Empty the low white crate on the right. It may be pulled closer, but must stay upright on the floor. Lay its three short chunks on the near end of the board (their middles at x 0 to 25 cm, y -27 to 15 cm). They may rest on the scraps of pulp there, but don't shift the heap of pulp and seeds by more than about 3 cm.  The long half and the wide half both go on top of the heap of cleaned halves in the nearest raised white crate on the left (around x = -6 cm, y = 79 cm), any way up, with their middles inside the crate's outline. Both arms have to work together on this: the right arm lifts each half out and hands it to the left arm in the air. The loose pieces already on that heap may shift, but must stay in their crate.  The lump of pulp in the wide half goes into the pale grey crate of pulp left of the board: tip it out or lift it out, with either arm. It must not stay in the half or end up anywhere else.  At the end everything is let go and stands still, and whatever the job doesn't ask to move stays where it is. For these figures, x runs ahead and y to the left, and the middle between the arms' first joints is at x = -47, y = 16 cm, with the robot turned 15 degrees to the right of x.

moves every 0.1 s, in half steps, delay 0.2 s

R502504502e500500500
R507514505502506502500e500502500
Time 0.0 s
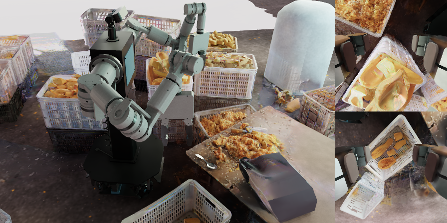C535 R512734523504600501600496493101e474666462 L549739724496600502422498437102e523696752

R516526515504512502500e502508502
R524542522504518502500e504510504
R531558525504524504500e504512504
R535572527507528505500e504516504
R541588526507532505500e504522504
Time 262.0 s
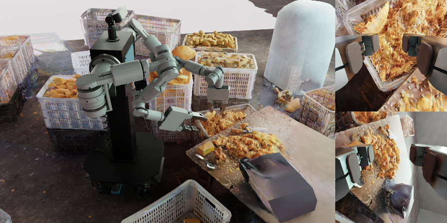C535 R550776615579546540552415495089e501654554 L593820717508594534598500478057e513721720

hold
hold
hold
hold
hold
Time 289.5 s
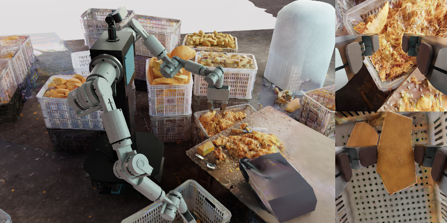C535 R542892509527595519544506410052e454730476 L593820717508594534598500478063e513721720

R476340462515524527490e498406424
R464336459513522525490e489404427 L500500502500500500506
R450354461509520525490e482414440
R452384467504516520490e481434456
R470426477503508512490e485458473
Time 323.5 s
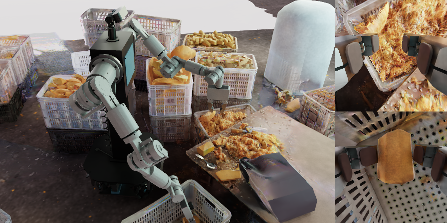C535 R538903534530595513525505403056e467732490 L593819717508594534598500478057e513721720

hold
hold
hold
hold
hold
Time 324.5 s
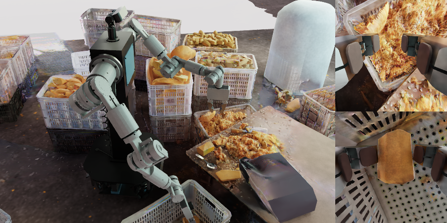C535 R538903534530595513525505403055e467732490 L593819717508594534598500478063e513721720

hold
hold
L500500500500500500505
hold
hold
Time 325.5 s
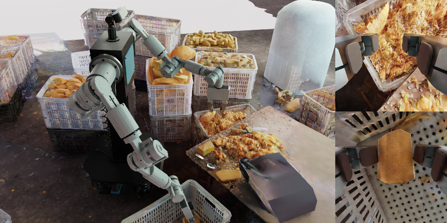C535 R538903534530595513525505403055e467732490 L593819717508594534598500478062e513721720

hold
L500500500500500500505
hold
hold
hold
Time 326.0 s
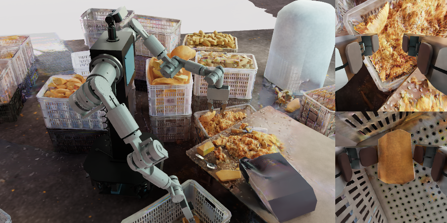C535 R538903534530595513525505403055e467732490 L593819717508594534598500478060e513721720

L500500500500500500505
hold
hold
hold
R502496496e500498496
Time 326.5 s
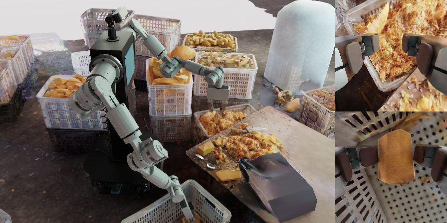C535 R538903534530595513525505403055e467731489 L593819717508594534598500478057e513721720

R503484488500504504490e503488486 L500500500500500500505
R506466475503508510490e506476475
R513444467503510512490e510462463
R512426459503512514490e510452455
R510406457504512516490e509444449
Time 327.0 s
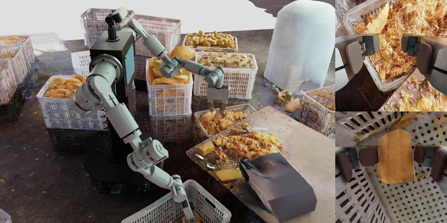C535 R538896529524596513520508402055e468726484 L593819717508594534598500478058e513721720

R510384457504514518490e506434443
R504370459506512518490e500428442
R500352462506510516490e494422438
R490340461506510516490e488422441 L500500500500500500506
R482338466506508516490e482426445
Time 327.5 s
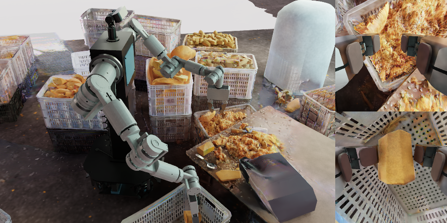C535 R537865519508599515508514401054e469710470 L593819717508594534598500478061e513721720

R474336464504504516490e479426450
R467344469503502512460e473432454
R463356470503502510460e470438459 L500500500500500500505
R461374468501500510472e471448467
R465396473499500506483e475460474
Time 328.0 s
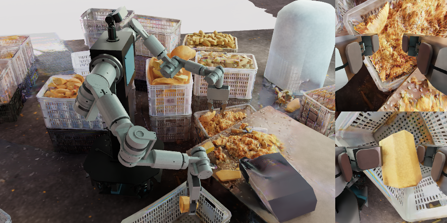C535 R528824511495598518502519402023e464693458 L593819717508594534598500478063e513721720

R474428480498500504482e480470482
R485458487500500502482e489482491
R495484494e496494496
hold
hold
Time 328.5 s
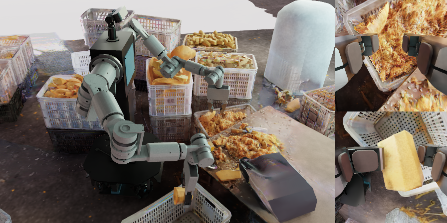C535 R522807506491598518501518402024e459685453 L593819717508594534598500478062e513721720

hold
L500500500500500500505
hold
hold
hold
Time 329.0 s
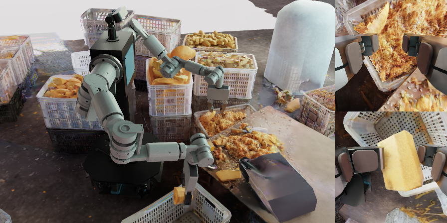C535 R522807506491598518501518402024e459685453 L593819717508594534598500478059e513721720

hold
hold
hold
hold
hold
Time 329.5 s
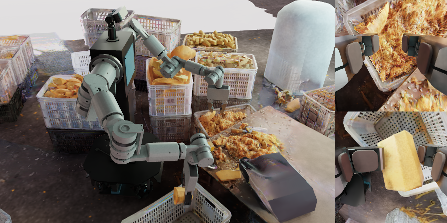C535 R522807506491598518501518402024e459685453 L593819717508594534598500478058e513721720

hold
hold
hold
hold
hold
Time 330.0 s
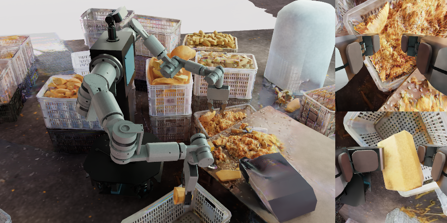C535 R522807506491598518501518402024e459685453 L593819717508594534598500478060e513721720

hold
hold
hold
hold
hold
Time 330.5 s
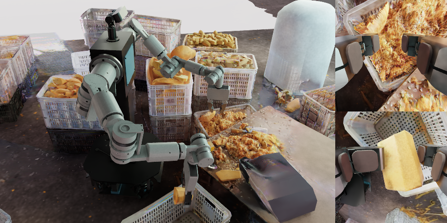C535 R522807506491598518501518402024e459685453 L593819717508594534598500478064e513721720

hold
hold
hold
hold
hold
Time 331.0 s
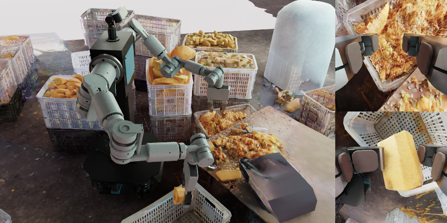C535 R522807506491598518501518402024e459685453 L593819717508594534598500478063e513721720

hold
L500500500500500500505
hold
hold
hold
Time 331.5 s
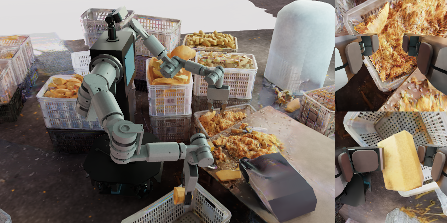C535 R522807506491598518501518402024e459685453 L593819717508594534598500478062e513721720

hold
hold
hold
hold
hold
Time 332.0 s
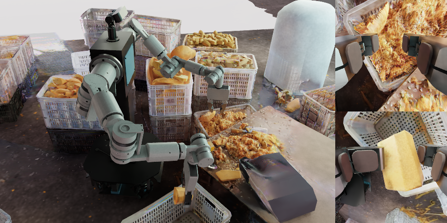C535 R522807506491598518501518402024e459685453 L593819717508594534598500478059e513721720

L500500500500500500505
hold
hold
hold
L500500500500500500505
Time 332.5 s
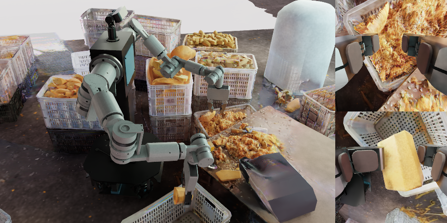C535 R522807506491598518501518402024e459685453 L593819717508594534598500478058e513721720

hold
hold
hold
hold
L500500500500500500505
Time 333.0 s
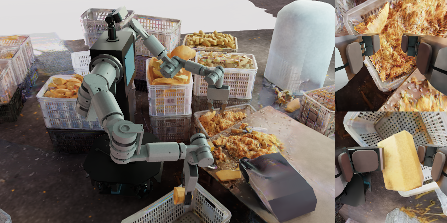C535 R522807506491598518501518402024e459685453 L593819717508594534598500478059e513721720

hold
hold
hold
L500500500500500500505
hold
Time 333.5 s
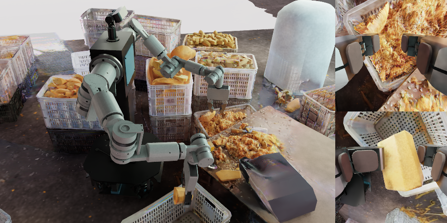C535 R522807506491598518501518402024e459685453 L593819717508594534598500478063e513721720

hold
hold
hold
hold
hold
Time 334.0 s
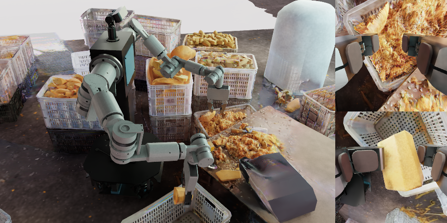C535 R522807506491598518501518402024e459685453 L593819717508594534598500478063e513721720

hold
hold
L500500500500500500505
hold
hold
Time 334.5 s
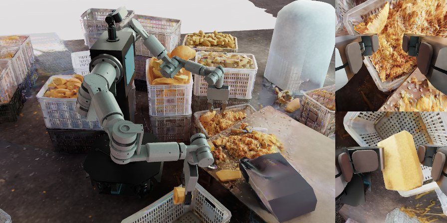C535 R522807506491598518501518402024e459685453 L593819717508594534598500478063e513721720

hold
hold
hold
hold
hold
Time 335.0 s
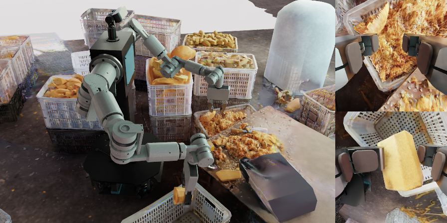C535 R522807506491598518501518402023e459685453 L593819717508594534598500478059e513721720

L500500500500500500505
hold
hold
hold
L500500500500500500506
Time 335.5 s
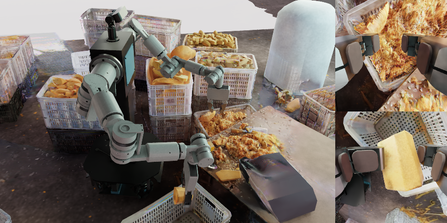C535 R522807506491598518501518402023e459685453 L593819717508594534598500478057e513721720

hold
hold
hold
L500500502500500500505
hold
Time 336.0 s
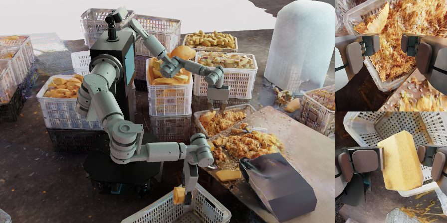C535 R522807506491598518501518402023e459685453 L593819717508594534598500478063e513721720

hold
hold
L500500500500500500506
hold
hold
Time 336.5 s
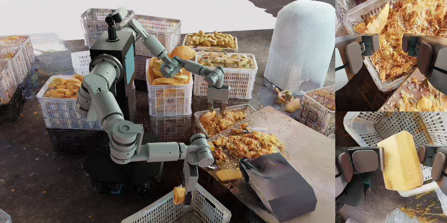C535 R522807506491598518501518402023e459685453 L593819717508594534598500478063e513721720

hold
L500500500500500500505
hold
hold
hold
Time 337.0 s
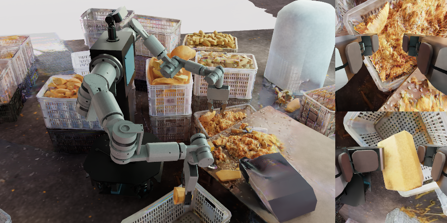C535 R522807506491598518501518402023e459685453 L593819717508594534598500478061e513721720

L500500500500500500505
hold
hold
hold
hold
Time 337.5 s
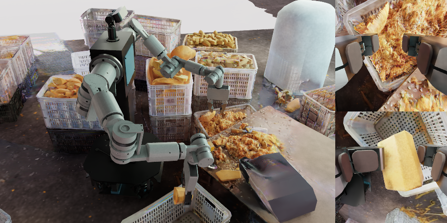C535 R522807506491598518501518402023e460685453 L593819717508594534598500478058e513721720

R513502505498500498490e511504507
R550512517495498494490e530514521
R594524539495494488490e557526543
R631532565494492482490e575538563
R652536589494490479490e585546582
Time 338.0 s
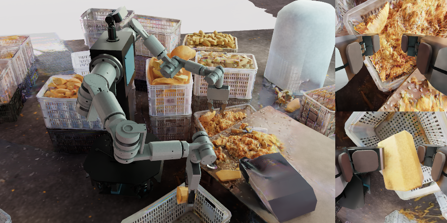C535 R533809510496599515504515401023e466688459 L593819717508594534598500478059e513721720

R663536620496490476490e591550605
R662534655495490474490e591554628
R648532678498490476490e583552644
R624528697500488480490e572548656 L500500500500500500505
R597524701500488482490e554540659
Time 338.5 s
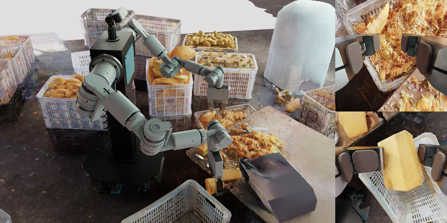C535 R575818542517598510514508401023e486700486 L593819717508594534598500478062e513721720

R567518704503490486490e538532655
R539514689503490490490e524524640
R518510657501490492490e512514615 L500500500500500500505
R502508618501492494490e505508586
R497504575e501504552
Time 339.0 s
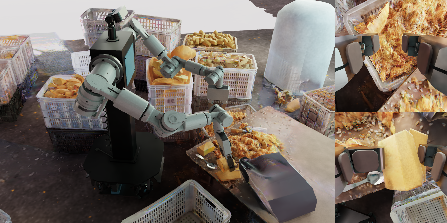C535 R593823589529595513524506403023e497707520 L593819717508594534598500478063e513721720

R497502528e500502524
R497500508
hold
hold
hold
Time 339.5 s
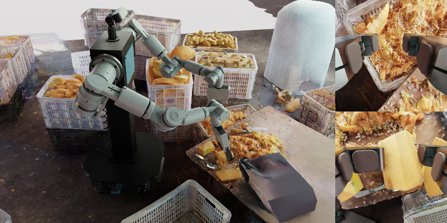C535 R592824598530595514526506404023e497708530 L593819717508594534598500478063e513721720

hold
hold
hold
hold
hold
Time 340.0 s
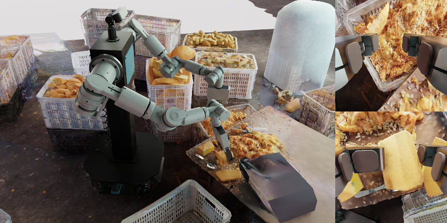C535 R592824598530595514526506404023e497708530 L593819717508594534598500478059e513721720

L500500500500500500505
hold
hold
hold
L500500500500500500505
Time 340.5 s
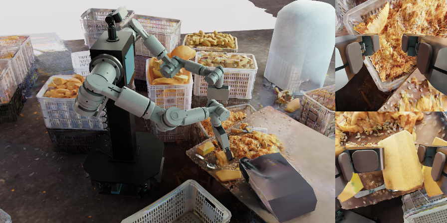C535 R592824598530595514526506404023e497708530 L593819717508594534598500478058e513721720

L500500500
hold
hold
hold
hold
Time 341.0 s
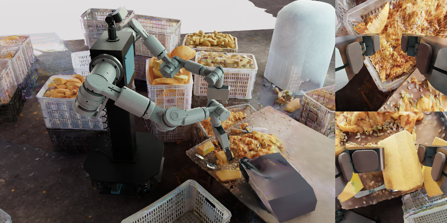C535 R592824598530595514526506404023e497708530 L593819717508594534598500478059e513721720

hold
hold
hold
L500500500500500500505
hold
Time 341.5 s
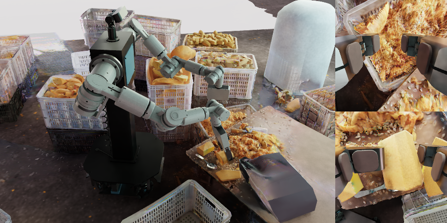C535 R592824598530595514526506404023e497708530 L593819717508594534598500478062e513721720

hold
hold
L500500500500500500506
hold
hold
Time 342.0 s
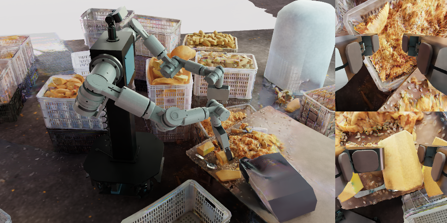C535 R592824598530595514526506404023e497708530 L593819717508594534598500478063e513721720

hold
L500500498500500500505
hold
hold
hold
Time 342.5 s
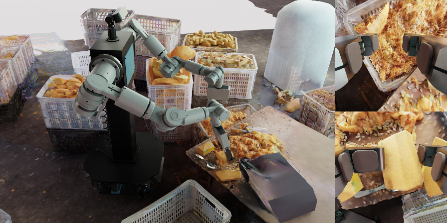C535 R592824598530595514526506404023e497708530 L593819717508594534598500478061e513721720

hold
hold
hold
hold
hold
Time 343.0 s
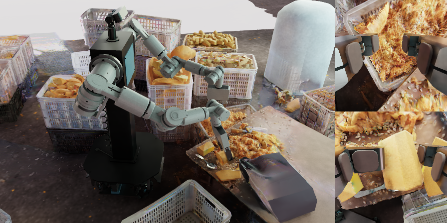C535 R592824598530595514526506404023e497708530 L593819717508594534598500478058e513721720

hold
hold
hold
hold
hold
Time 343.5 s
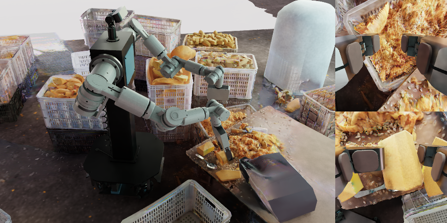C535 R592824598530595514526506404023e497708530 L593819717508594534598500478059e513721720

hold
R502508500
R504514502
R504518502
R504520504
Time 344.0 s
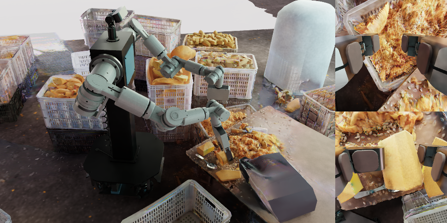C535 R593825598530595514525506403023e497709531 L593819717508594534598500478063e513721720

R502522502
R502522504
R504524504 L500500502500500500505e505496514
R504522504498500500490 Le506496516
R504522504 L503500506
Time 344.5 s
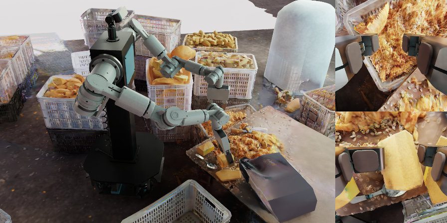C535 R594831598530594514526506403023e497709535 L592820717507594534598501478063e513721720

R502522502 L500500498
R502520502 L498500498500500500505
R502516504
R500508504500500500528 L500500500500500500539
R500502502500500500529 L500500500500500500540
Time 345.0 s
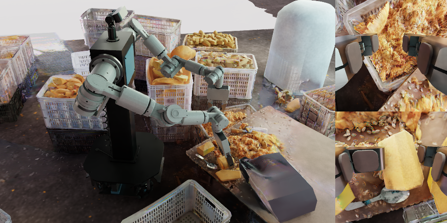C535 R595836598530595513525505403022e497709539 L593820717508594534597500478062e513720721

R500498502500500500540 L500500500500500500513
R500500500500500500519
R500500500500500500526
R501522486
R502512498
